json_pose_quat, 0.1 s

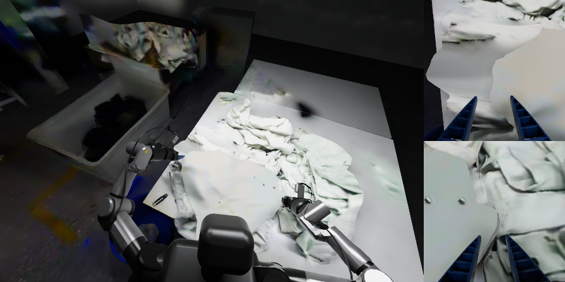R 386 -410 107, 57 -3 -82, -12 -99 -5, 37. L 555 233 216, 51 -52 -69, -55 -81 21, 49. Camera -41 16 1099, 63 3 -77, 9 -100 3
{"right": {"position": [0.386, -0.410, 0.107], "rotation": [0.006, -0.953, 0.064, -0.297], "gripper": 0.037}, "left": {"position": [0.555, 0.233, 0.216], "rotation": [0.204, 0.890, -0.229, 0.337], "gripper": 0.049}}

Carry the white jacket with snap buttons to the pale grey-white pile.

{"right": {"position": [0.386, -0.410, 0.105], "rotation": [0.005, -0.953, 0.064, -0.294], "gripper": 0.036}, "left": {"position": [0.555, 0.232, 0.216], "rotation": [0.203, 0.890, -0.229, 0.338], "gripper": 0.048}}
